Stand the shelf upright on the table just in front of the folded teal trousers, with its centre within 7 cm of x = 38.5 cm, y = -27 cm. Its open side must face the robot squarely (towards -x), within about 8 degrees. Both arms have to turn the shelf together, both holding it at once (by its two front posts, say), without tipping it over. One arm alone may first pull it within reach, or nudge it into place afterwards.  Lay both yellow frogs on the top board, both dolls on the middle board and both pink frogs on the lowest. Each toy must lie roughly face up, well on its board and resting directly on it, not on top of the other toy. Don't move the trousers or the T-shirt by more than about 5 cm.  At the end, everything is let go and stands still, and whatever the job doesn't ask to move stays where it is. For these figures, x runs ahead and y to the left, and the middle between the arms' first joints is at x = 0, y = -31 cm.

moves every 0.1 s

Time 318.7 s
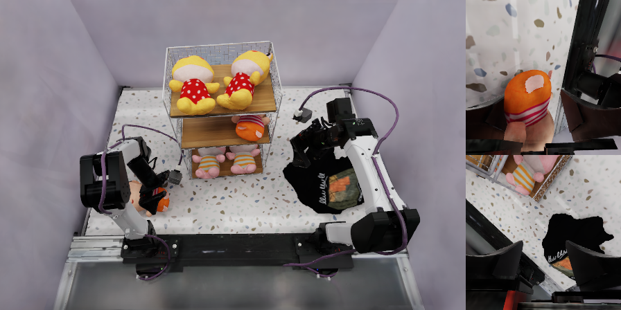C562 R555692355451582530570516570088 L427735325541580457509449414088

L494476513
L491459526
L488447536
L490458527
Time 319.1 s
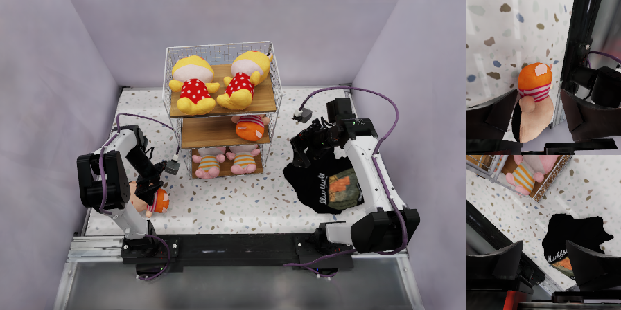C562 R555692355451582530570516570088 L426726330541581458508450413088

L492475511
L495491498496500501500
L495497500
L495499504
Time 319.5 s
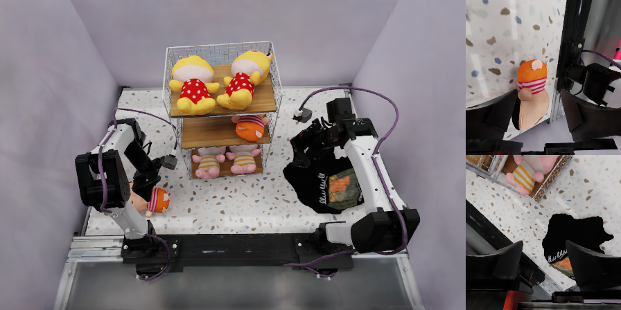C562 R555692355451582530570516570088 L425720332542579455508448415088

L494500506
L494500507
L495500507
L496500505
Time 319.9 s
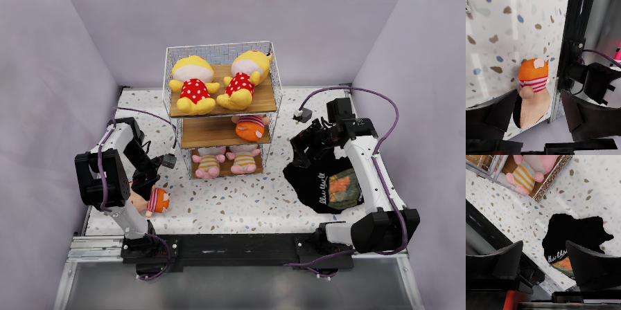C562 R555692355451582530570516570088 L425720333542580456509449415088

L497500502
L498500501
hold
hold
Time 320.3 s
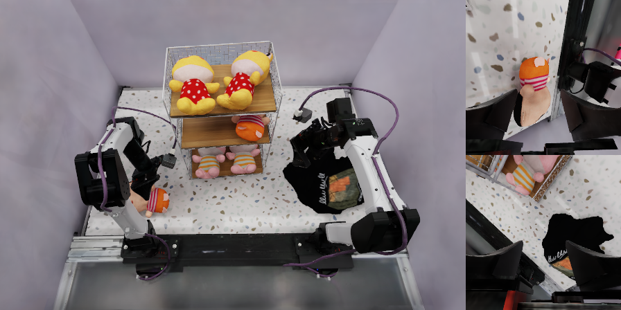C562 R555692355451582530570516570088 L424720333540580456509449415088

hold
hold
R494511492500498503500 L498495505503495502500
R488522485501495506500 L496490510506491503500
R487524483501495506500 L496489510506490503500
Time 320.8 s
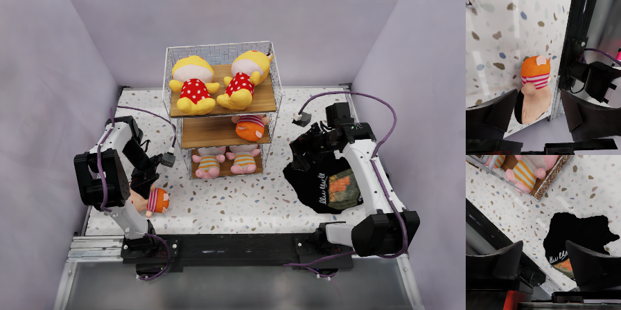C562 R554697352450582528569518570088 L423719334541581459512450414088

R482524483503493508500 L496485512508487504500
R477523486506491510500 L497481512509486504500
R473529482506489512500 L497478515510484504500
R479520487505491510500 L499482512508487503500
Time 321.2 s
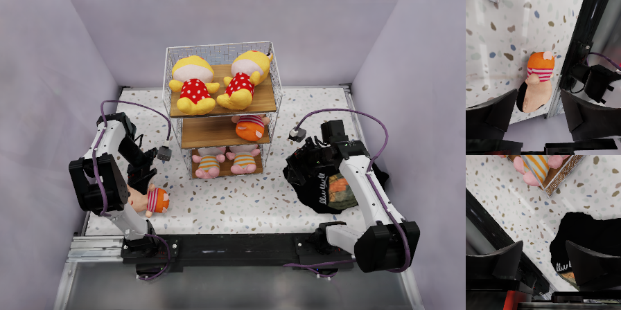C562 R550706344443578525564522574088 L420715338540586469523458412088

R476517489506490510500 L501480512508486502500
R472517490508489511500 L503477511509486502500
R467525482507486512500 L503472514511484502500
R474518486506489510500 L504475512510487501500
